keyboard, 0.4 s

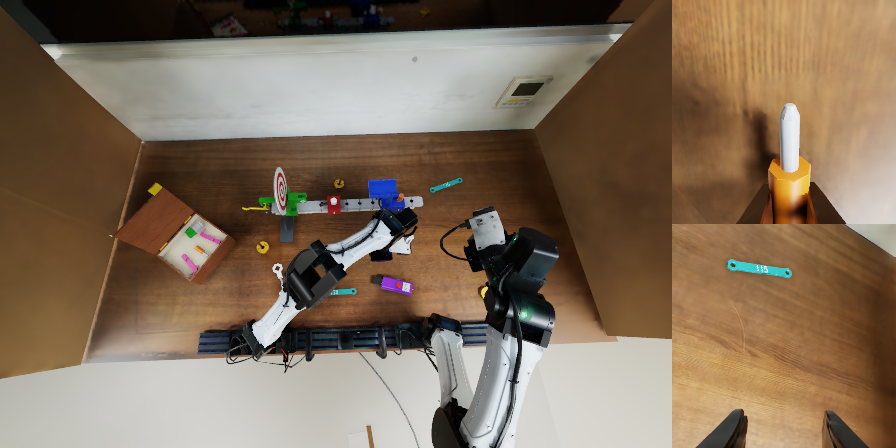R 342 603 197, 25 63 74, 85 -51 16, 31. L 128 883 229, 0 100 0, 5 0 -100, 14. Camera 909, -1 94 35, 100 1 0

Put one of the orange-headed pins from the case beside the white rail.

L> a1 f10 q1 j1 x14
